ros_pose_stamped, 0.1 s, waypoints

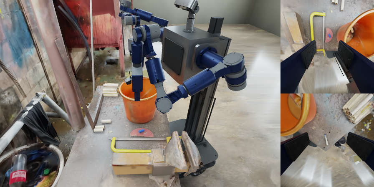R 214 -273 301, 1 -1 -100, 40 -92 2, 85. L 369 175 350, -4 -14 -99, -30 -94 14, 50. Camera 582 817 820, -28 -78 -56, -94 34 0
right_pose: {position: {x: 0.2135, y: -0.2729, z: 0.3008}, orientation: {x: 0.979, y: 0.204, z: 0.005, w: 0.008}}
right_gripper: {position: 0.0850}
left_pose: {position: {x: 0.3688, y: 0.1746, z: 0.3499}, orientation: {x: 0.986, y: -0.151, z: -0.010, w: 0.071}}
left_gripper: {position: 0.0497}

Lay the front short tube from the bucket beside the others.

right_pose: {position: {x: 0.2532, y: -0.1915, z: 0.3008}, orientation: {x: 0.917, y: 0.398, z: 0.024, w: 0.026}}
right_gripper: {position: 0.0860}
left_pose: {position: {x: 0.3682, y: 0.1708, z: 0.3486}, orientation: {x: 0.986, y: -0.151, z: -0.013, w: 0.066}}
left_gripper: {position: 0.0502}
